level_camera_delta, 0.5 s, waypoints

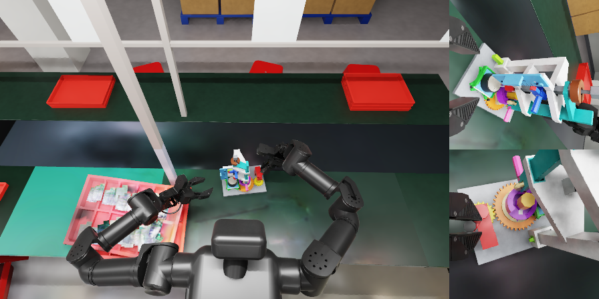R 184 1201 625, -34 94 5, 15 0 99, 16. L -111 1146 513, 66 53 53, 62 0 -78, 62. Camera 1319, -2 85 53, 100 2 0

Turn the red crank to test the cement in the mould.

R476501505500500500484 L500500500500500500501
